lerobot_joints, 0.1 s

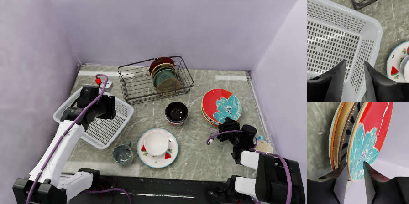R joints -12 77 11 37 -27 -99, 331 -324 65, 85 30 -43, 43 6 90, 28. L joints -8 64 58 -40 7 -2, 292 246 188, 67 -21 -71, -18 -98 11, 36. Camera -122 24 903, 55 3 -83, 5 -100 -1
{"right_j1.pos": -11.6, "right_j2.pos": 76.7, "right_j3.pos": 10.8, "right_j4.pos": 37.3, "right_j5.pos": -27.5, "right_j6.pos": -98.8, "right_grip.pos": 31, "left_j1.pos": -7.6, "left_j2.pos": 63.9, "left_j3.pos": 57.6, "left_j4.pos": -39.6, "left_j5.pos": 6.8, "left_j6.pos": -2.2, "left_grip.pos": 39}

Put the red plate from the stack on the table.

{"right_j1.pos": -11.6, "right_j2.pos": 76.7, "right_j3.pos": 10.8, "right_j4.pos": 37.3, "right_j5.pos": -27.5, "right_j6.pos": -98.8, "right_grip.pos": 31, "left_j1.pos": -7.6, "left_j2.pos": 63.6, "left_j3.pos": 57.8, "left_j4.pos": -39.8, "left_j5.pos": 6.9, "left_j6.pos": -1.8, "left_grip.pos": 39}
